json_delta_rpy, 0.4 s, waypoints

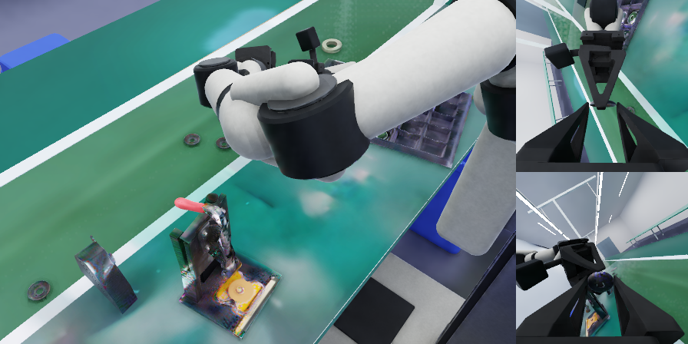R 421 64 234, 38 86 35, 81 -12 -58, 40. L 421 80 240, 23 -75 -62, -46 48 -75, 43. Camera -41 650 762, 44 -52 -73, -76 -65 0

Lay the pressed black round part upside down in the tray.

{"right": {"position": {"x": -3.7, "y": -11.1, "z": -4.0}, "rotation": {"roll": -0.1, "pitch": -0.3, "yaw": 0.7}, "grip": 0.33}, "left": {"position": {"x": 0.7, "y": 8.5, "z": 4.0}, "rotation": {"roll": 0.8, "pitch": -0.2, "yaw": 0.1}, "grip": 0.64}}
